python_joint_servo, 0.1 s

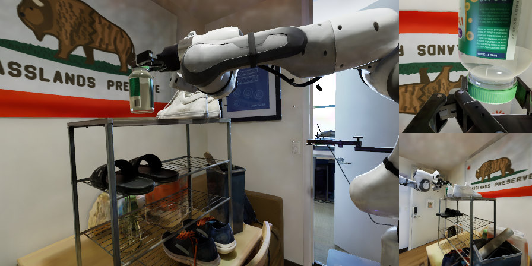R joints -73 -22 88 -99 31 185 -10, 686 288 803, 98 19 -5, -19 98 -1, 58. Camera 141 700 608, 60 -80 -5, -80 -60 -3
arm.servo_j([-1.267, -0.389, 1.535, -1.733, 0.548, 3.236, -0.180])
arm.gripper.move(0.058)

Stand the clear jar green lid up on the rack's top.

arm.servo_j([-1.511, -0.369, 1.772, -1.651, 0.514, 3.296, -0.167])
arm.gripper.move(0.018)
